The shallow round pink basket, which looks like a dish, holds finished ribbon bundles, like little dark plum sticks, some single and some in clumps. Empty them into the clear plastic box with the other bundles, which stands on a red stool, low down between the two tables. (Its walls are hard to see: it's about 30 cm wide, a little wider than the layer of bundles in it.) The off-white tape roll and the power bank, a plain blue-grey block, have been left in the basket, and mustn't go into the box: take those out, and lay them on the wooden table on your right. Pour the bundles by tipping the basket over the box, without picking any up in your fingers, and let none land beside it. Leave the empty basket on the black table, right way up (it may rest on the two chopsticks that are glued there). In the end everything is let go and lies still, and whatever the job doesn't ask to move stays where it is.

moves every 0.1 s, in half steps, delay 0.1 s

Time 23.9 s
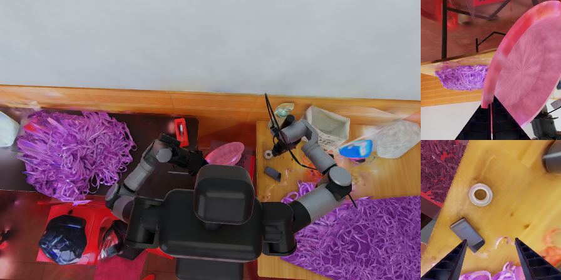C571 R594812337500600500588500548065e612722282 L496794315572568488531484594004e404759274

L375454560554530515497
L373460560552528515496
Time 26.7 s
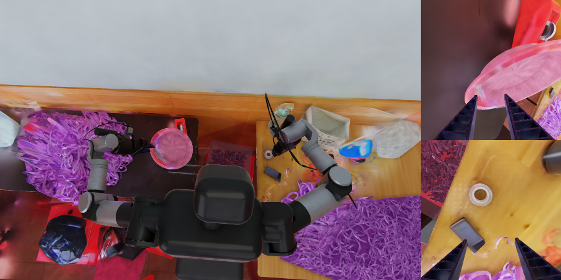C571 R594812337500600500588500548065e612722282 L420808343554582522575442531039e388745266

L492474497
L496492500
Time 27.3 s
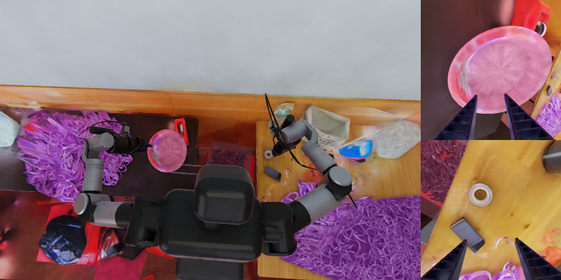C571 R594812337500600500588500548065e612722282 L420805342554582522576442531039e387743266

hold
hold
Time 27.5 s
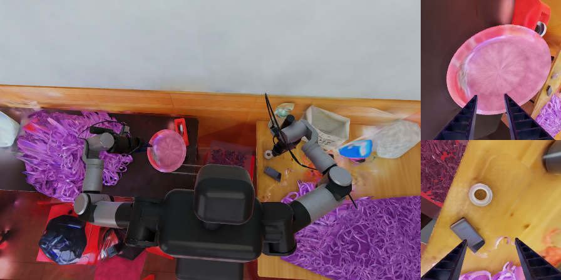C571 R594812337500600500588500548065e612722282 L420805342554582522575442531039e387743266

hold
hold
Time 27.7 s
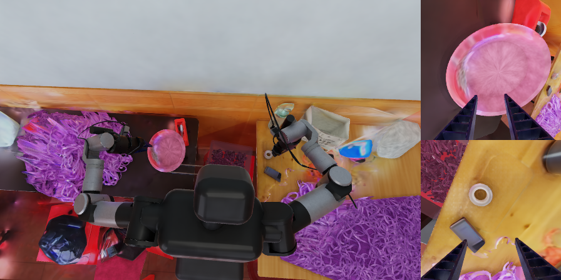C571 R594812337500600500588500548065e612722282 L419805342554582522575442531039e387743266

hold
L506512477499484492500
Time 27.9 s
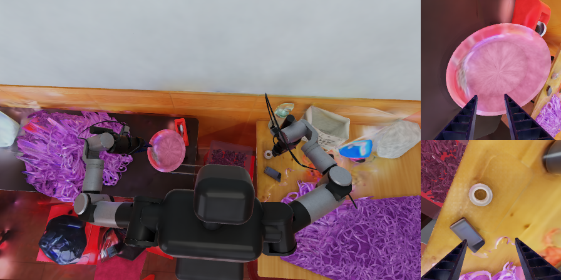C571 R594812337500600500588500548065e612722282 L419805342554582522575442531039e387743264

L514526456500466482500
L517534442500456478500
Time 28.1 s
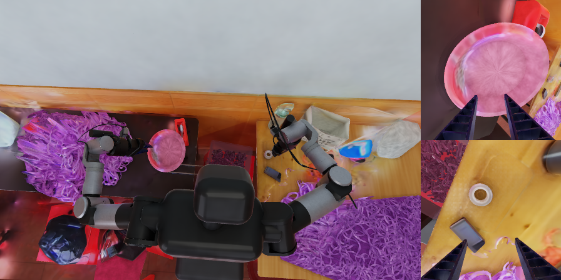C571 R594812337500600500588500548065e612722282 L421807338556578528567438540039e388746256

L515530444502450476500
L513528447502448476494
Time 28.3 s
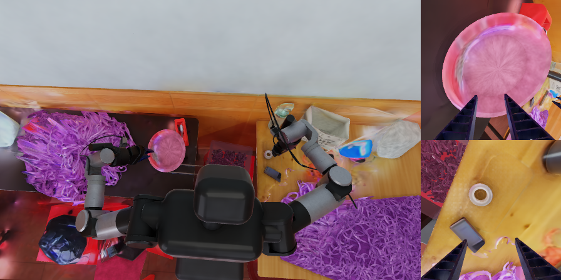C571 R594812337500600500588500548065e612722282 L423810333556573539553432551039e391749244

L513530449502448476494
L513530449502448476494
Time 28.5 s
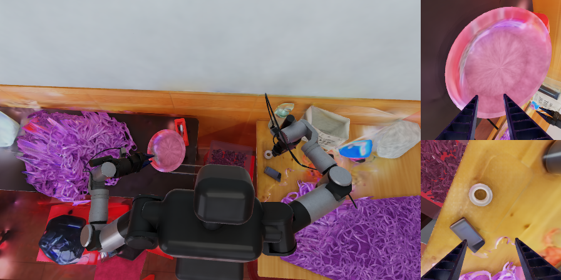C571 R594812337500600500588500548065e612722282 L424813328554567551535427559034e398753231

L515532444502448476500
L521542448502458480500
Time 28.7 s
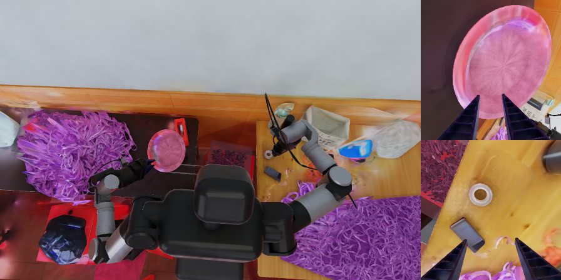C571 R594812337500600500588500548065e612722282 L426816322549562561516424563032e407755221

L529554451501470486500
L533550489499484492500
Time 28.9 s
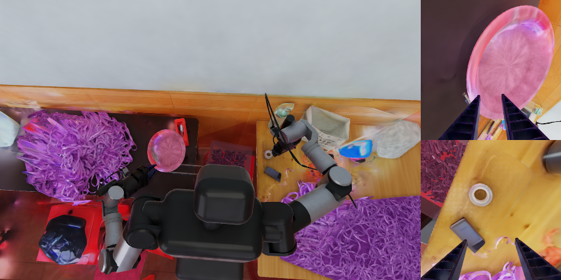C571 R594812337500600500588500548065e612722282 L429822317545559567504423564031e415757215

L530544521
L523526532
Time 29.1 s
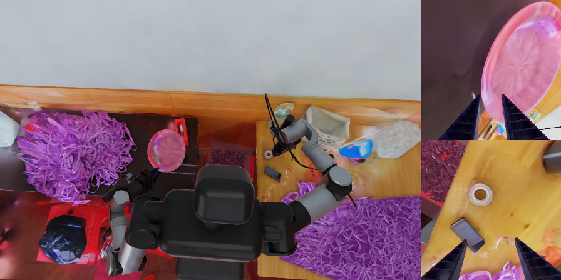C571 R594812337500600500588500548065e612722282 L431826319544559568503424564031e418759215

L518520522
L509512513500500500468
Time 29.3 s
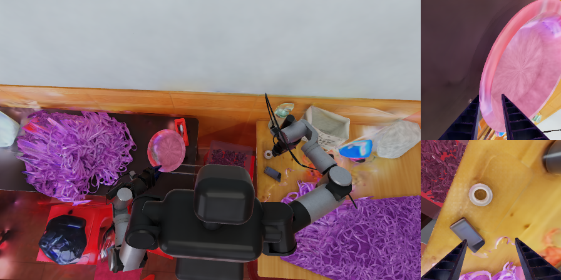C571 R594812337500600500588500548065e612722282 L433828321544559568502424564031e418760217

L505504506500500500468e492500505
L502502502500500500483e492496501
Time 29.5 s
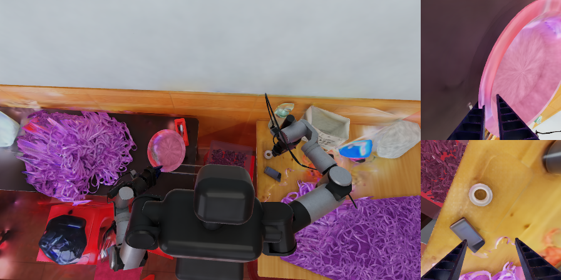C571 R594812337500600500588500548065e612722282 L433828322544559568502423564005e418761218

L502502498500502500495
L502502498500500500496
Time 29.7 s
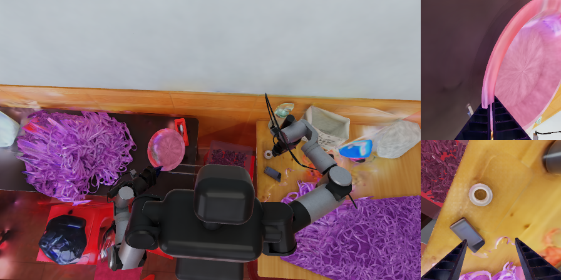C571 R594812337500600500588500548065e612722282 L433828322544558568503423564005e417760218

L502504498
L498492496
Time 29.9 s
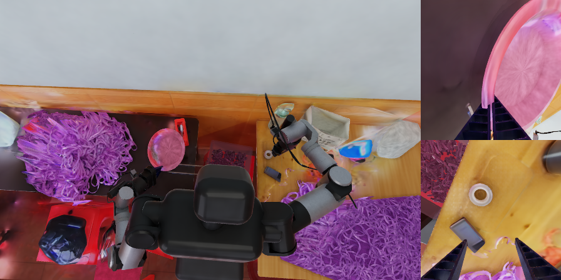C571 R594812337500600500588500548065e612722282 L434828322544558568502423564005e417760218

L493480495
L485472495
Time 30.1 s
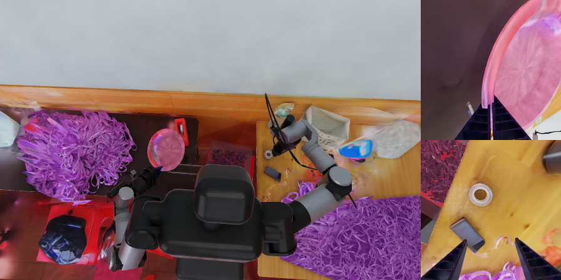C571 R594812337500600500588500548065e612722282 L433827321544559568502424565004e417759217

L482470496
L488480499
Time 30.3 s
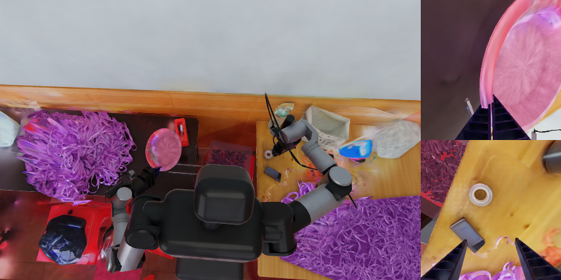C571 R594812337500600500588500548065e612722282 L431824320544559568502424565004e416758216

L496492502
L500496504
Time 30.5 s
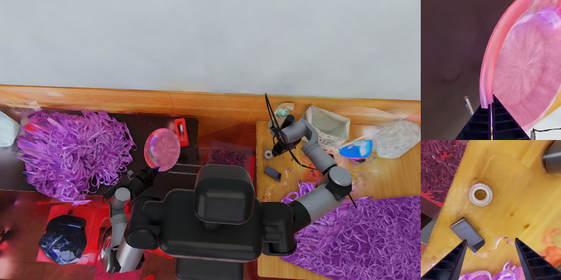C571 R594812337500600500588500548065e612722282 L431824320544559568503424565004e416758216

L500496504
L500496504
L500496504
L500496504
L500496504
L500496502
hold
